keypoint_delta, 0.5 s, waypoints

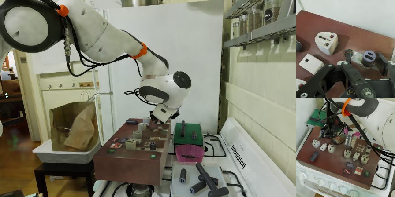R 52 284 840, -17 65 74, 98 3 21, 45. Camera 420, -1 20 98, 100 4 0

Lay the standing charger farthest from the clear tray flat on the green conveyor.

R504495503551503512466500492
